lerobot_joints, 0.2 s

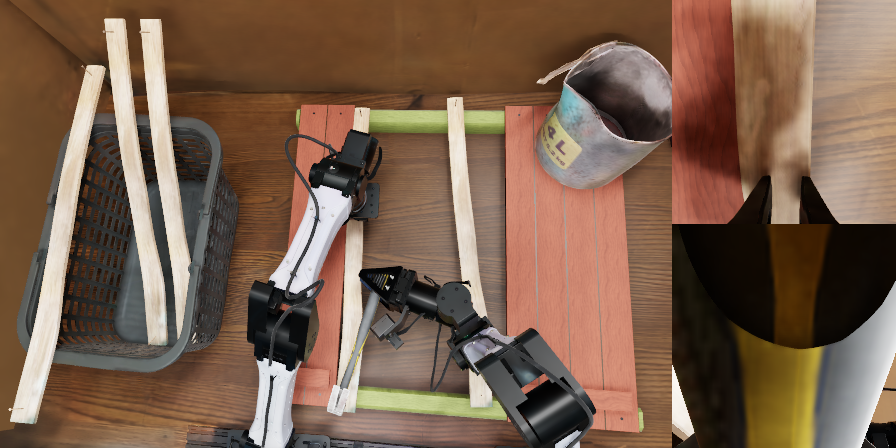R joints 34 117 37 72 -34 -90, 325 85 117, 37 93 -10, 13 5 99, 36. L joints -16 137 121 -68 -1 -15, 473 113 66, 11 -1 -99, -3 -100 0, 13. Camera 156 7 1128, 26 13 -96, 4 -99 -13
{"right_j1.pos": 33.9, "right_j2.pos": 117.3, "right_j3.pos": 37.3, "right_j4.pos": 72.1, "right_j5.pos": -33.9, "right_j6.pos": -90.2, "right_grip.pos": 35, "left_j1.pos": -16.0, "left_j2.pos": 137.1, "left_j3.pos": 121.1, "left_j4.pos": -68.1, "left_j5.pos": -1.1, "left_j6.pos": -14.8, "left_grip.pos": 13}

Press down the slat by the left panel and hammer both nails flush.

{"right_j1.pos": 33.9, "right_j2.pos": 117.4, "right_j3.pos": 37.3, "right_j4.pos": 72.2, "right_j5.pos": -33.9, "right_j6.pos": -90.2, "right_grip.pos": 0, "left_j1.pos": -15.5, "left_j2.pos": 137.4, "left_j3.pos": 122.8, "left_j4.pos": -71.2, "left_j5.pos": -1.0, "left_j6.pos": -14.3, "left_grip.pos": 12}
